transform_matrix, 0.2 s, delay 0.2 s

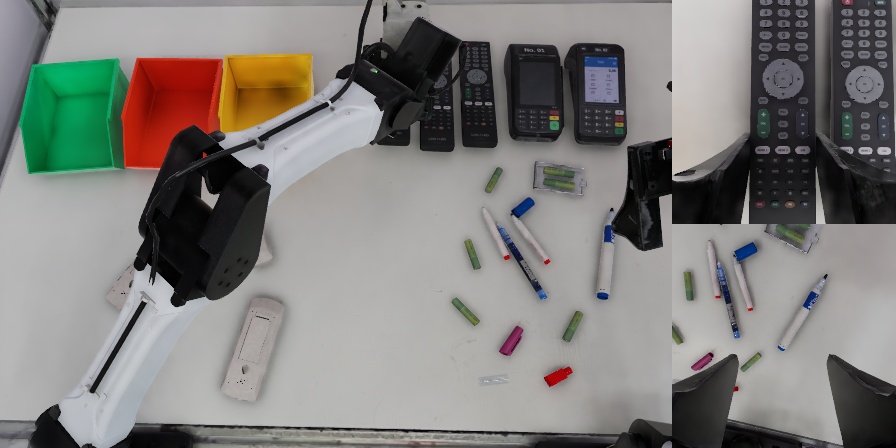R 258 -314 176, 54 15 -83, 26 -96 0, 73. L 521 -49 34, 76 -2 -65, -3 -100 -1, 50. Camera 1 3 703, 42 4 -91, 2 -100 -4
right matrix: 0.797 0.264 0.543 0.258 0.215 -0.965 0.152 -0.314 0.564 -0.004 -0.826 0.176; gripper: 0.073
left matrix: 0.647 -0.031 0.762 0.521 -0.026 -0.999 -0.019 -0.049 0.762 -0.007 -0.648 0.034; gripper: 0.050

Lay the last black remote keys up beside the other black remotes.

right matrix: 0.798 0.265 0.541 0.258 0.216 -0.964 0.153 -0.314 0.562 -0.005 -0.827 0.176; gripper: 0.074
left matrix: 0.674 -0.041 0.737 0.516 -0.028 -0.999 -0.029 -0.048 0.738 -0.001 -0.675 0.027; gripper: 0.061
